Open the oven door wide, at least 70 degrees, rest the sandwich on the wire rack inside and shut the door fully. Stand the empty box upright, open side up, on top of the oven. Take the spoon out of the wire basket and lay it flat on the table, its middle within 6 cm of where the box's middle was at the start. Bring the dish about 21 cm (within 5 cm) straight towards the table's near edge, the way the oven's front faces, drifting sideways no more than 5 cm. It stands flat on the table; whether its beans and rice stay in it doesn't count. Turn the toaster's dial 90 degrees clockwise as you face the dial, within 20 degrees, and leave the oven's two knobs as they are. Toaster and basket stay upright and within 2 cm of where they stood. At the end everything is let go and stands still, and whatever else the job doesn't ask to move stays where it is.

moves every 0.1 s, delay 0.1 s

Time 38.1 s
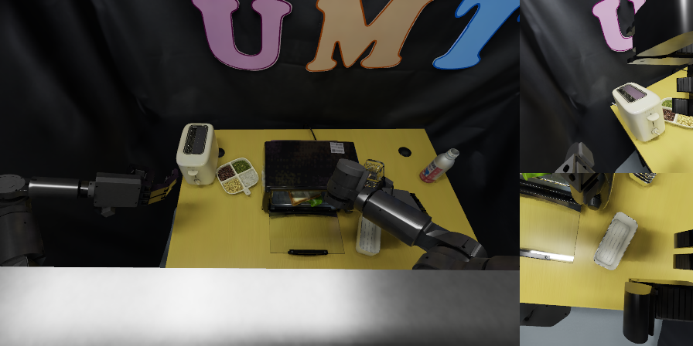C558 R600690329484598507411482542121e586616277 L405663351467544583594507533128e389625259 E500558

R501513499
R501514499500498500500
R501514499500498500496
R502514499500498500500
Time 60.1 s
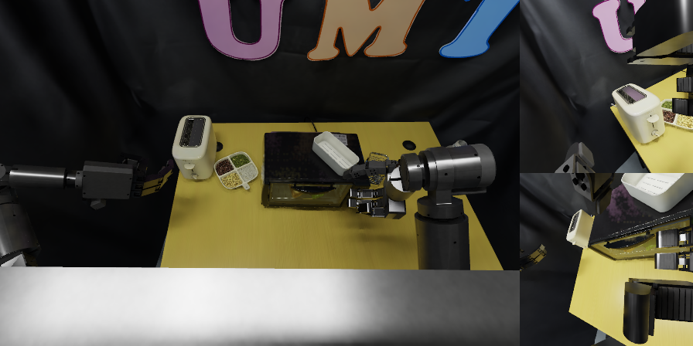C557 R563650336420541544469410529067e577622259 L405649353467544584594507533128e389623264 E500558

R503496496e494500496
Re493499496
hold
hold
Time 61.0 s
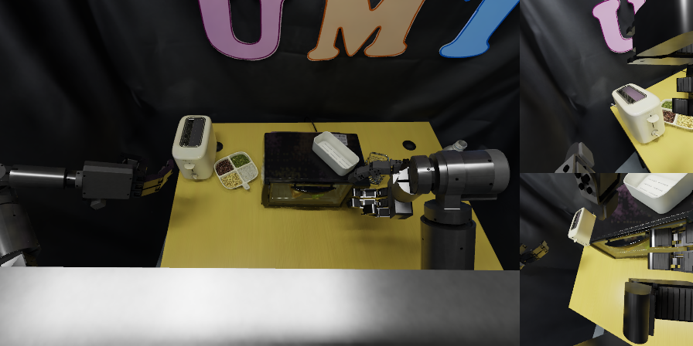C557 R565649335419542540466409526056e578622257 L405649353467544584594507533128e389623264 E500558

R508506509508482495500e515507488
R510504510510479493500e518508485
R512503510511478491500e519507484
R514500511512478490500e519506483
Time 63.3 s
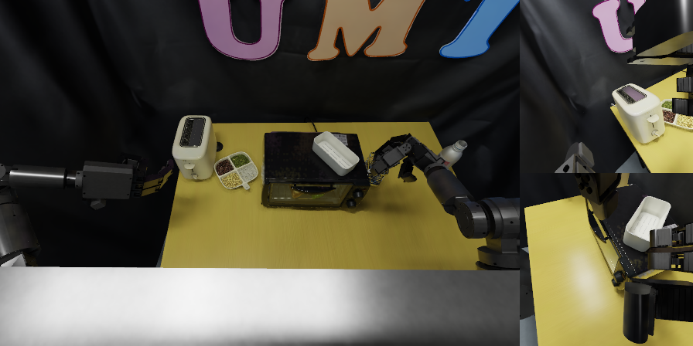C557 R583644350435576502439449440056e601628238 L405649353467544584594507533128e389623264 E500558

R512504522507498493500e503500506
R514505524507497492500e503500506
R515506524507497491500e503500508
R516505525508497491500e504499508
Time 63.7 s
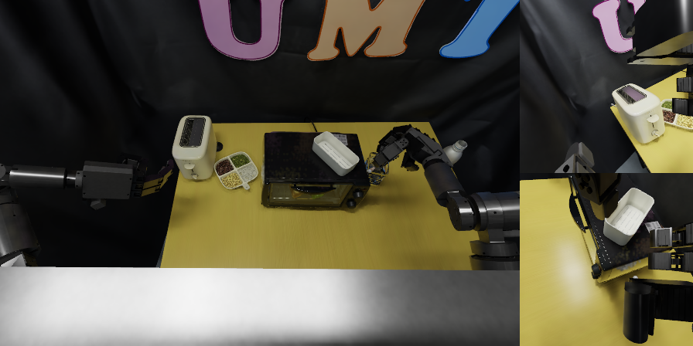C557 R589646360444582508435463433057e602627241 L405649353467544584594507533128e389623264 E500558

R517506525509496491500e504499508
R517506524509496491500e504499509
R517506523508496491500e504499510
R517506521508495490500e504499510
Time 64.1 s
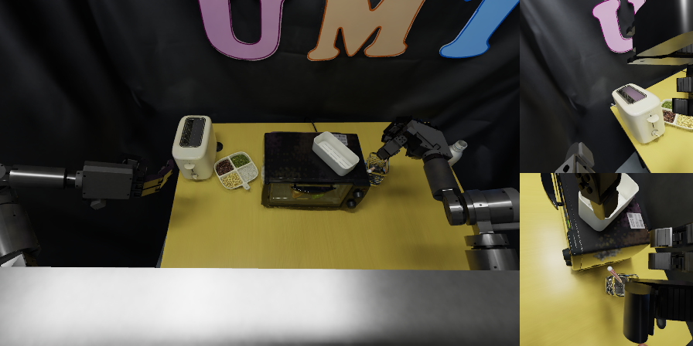C557 R596649371455588517435481426057e603627244 L405649354467544584594507533128e389623264 E500558

R516506519509495491500e504498509
R516506517509495492500e503498510
R516506514509494492500e503498510
R514505511509494493500e504498510
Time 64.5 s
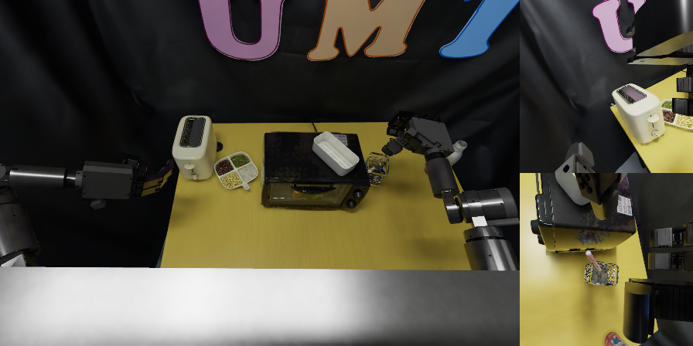C557 R604652378466590526440500420057e605626248 L405649354467544584594507533128e389623264 E500558

R513505509509495493500e503498510
R511503506509495496500e503498510
R509502503508495496500e503498509
R508502501508496496500e503498509
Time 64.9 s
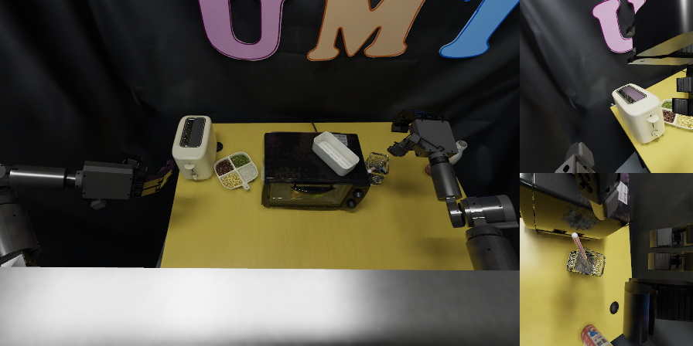C557 R609653382472589535447516417057e606625253 L405649354467544584594507533128e389623264 E500558

R507500500509496497500e503497509
R505498498509496498500e503497509
R504498496508496498500e503498508
R503497495508497499500e502498507
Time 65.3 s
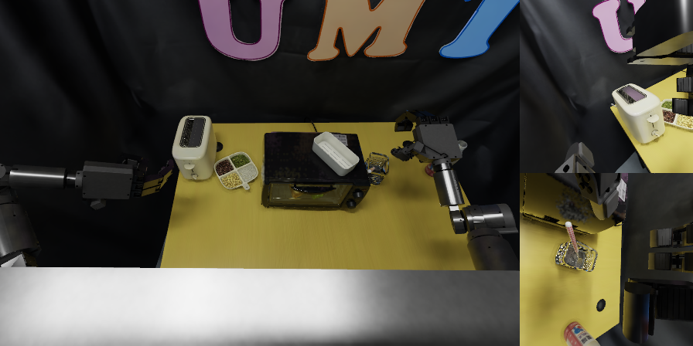C557 R612653381473585545453530417057e607623256 L405649354467544584594507533128e389623264 E500558

R502496495508497499500e502498507
R501496495507497500500e502498506
R501496495506498500500e501498505
R501497495505499500500e500499503
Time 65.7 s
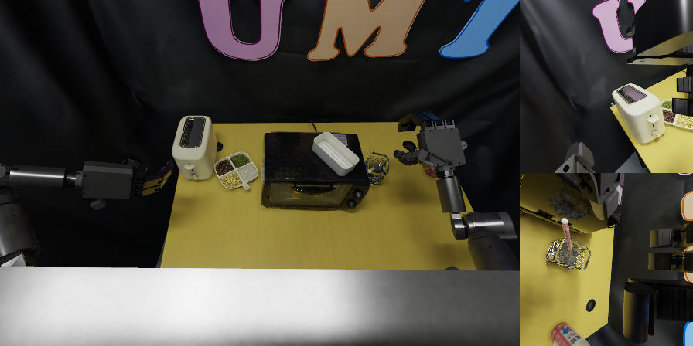C557 R613652379472580553457539419057e608622259 L405649354467544584594507533128e389623264 E500558

R500497496504499500500e500499502
R500498497e500500501
R500499498501500500500e500500501
Re501500501
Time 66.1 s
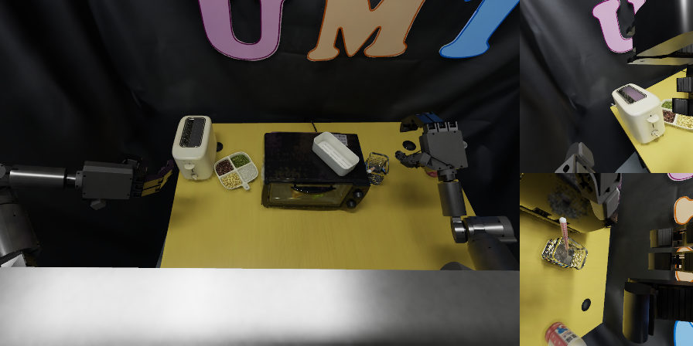C557 R613650377472577557458543420057e608622260 L405649354467544584594507533128e389623264 E500558

hold
hold
hold
hold
R500506501500499500530
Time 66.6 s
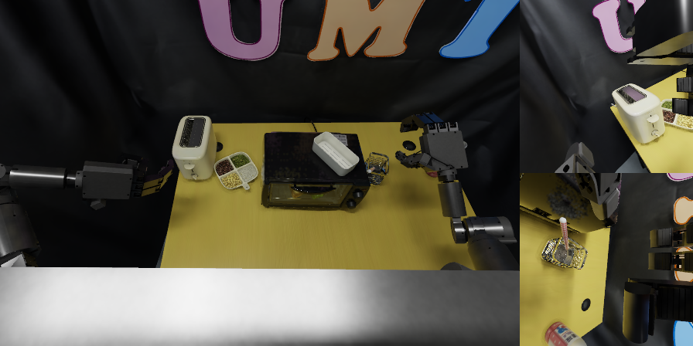C557 R613650377472577557458543420057e608622261 L405649354467544584594507533128e389623264 E500558

R500512502500499500530
R500513502501500501512
R500513502
R501509502
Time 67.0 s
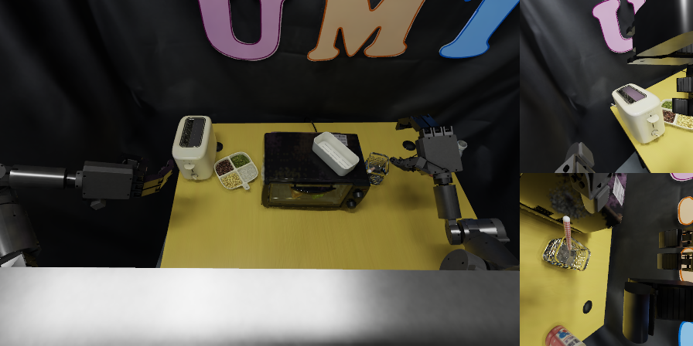C557 R612656378472577557458544420085e612619266 L405649354467544584594507533128e389623264 E500558

R501508502500499500526
R500511503500499500526
R501512503501499500510e492528491 Le500519506
R501516502e489534486
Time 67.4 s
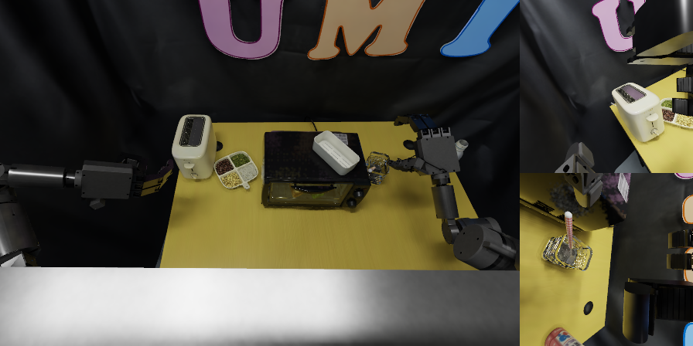C558 R615658377472577558459545421109e619614273 L407649352467545583594507533128e391623263 E500558

R499514501e501511504
R499512501501500499512 L500497499
R500511502502499499512 L500493499
R499516502502499499505 L500495500
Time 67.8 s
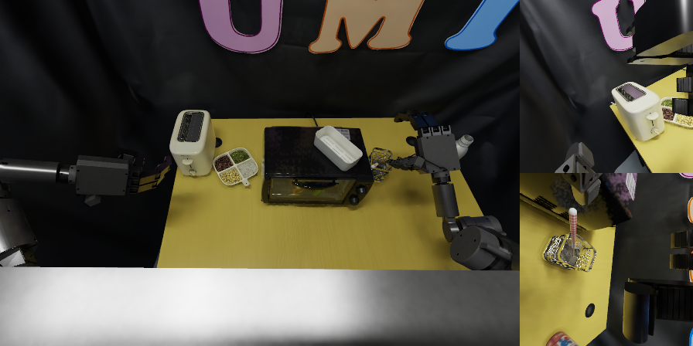C557 R613657377472576558459545421118e616616271 L405645352468544584594507533128e388623265 E500558

R500516502 L500496500
R500510501 L500495500
R500509501501500499500 L500493499
R500510502502500498500e503510505 L500492499
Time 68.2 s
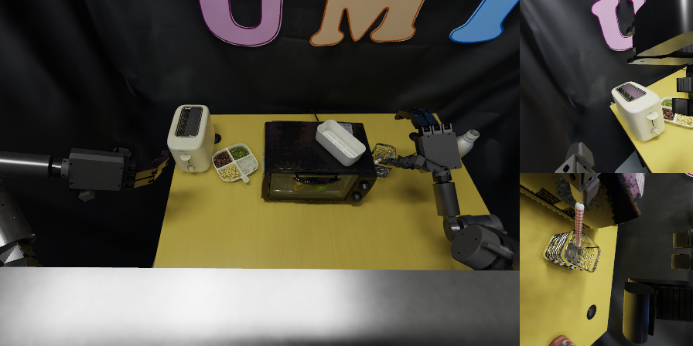C558 R613654377473576560459547422120e615614271 L405637354469544584595507532128e387621269 E500558

R499511501e503511505 L500495500
R499509501502500499500 L500495500
R500509501 L500495499
R500509501501500499500 L500496499
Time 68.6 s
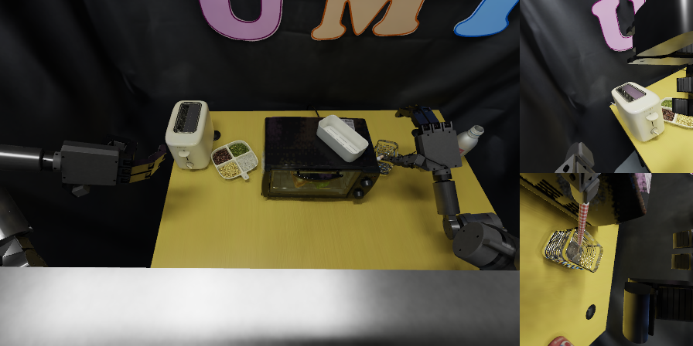C557 R611656378474575561461550423120e615616273 L404634352468544584594507533128e387623270 E500558

R500506501 L500495500
R500506501501500499500 L500495500
R500505501 L500495499
R500506501501500499500 L500497500
